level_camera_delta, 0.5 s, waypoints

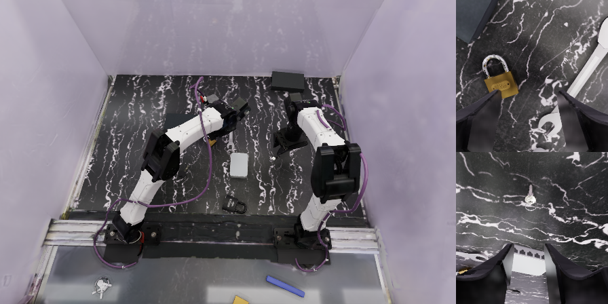R 196 841 446, 2 100 3, 32 2 -95, 33. L -46 868 544, -32 80 52, 86 2 51, 60. Camera 929, 0 89 46, 100 0 0

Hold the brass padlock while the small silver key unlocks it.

R500500500500500500501 L473508482507473505499
